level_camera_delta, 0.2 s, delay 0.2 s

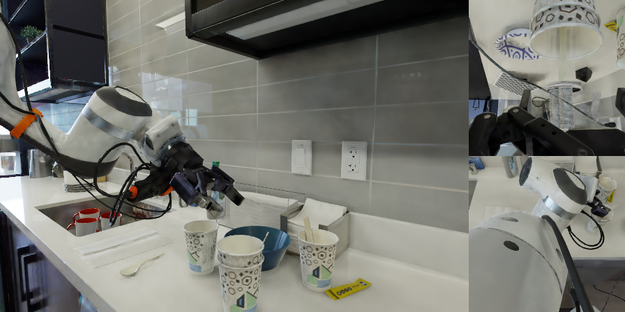R -6 147 502, 72 59 -37, 44 2 90, 84. Camera 350, 0 9 100, 100 1 0

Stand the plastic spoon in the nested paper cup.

R493493501501501498501
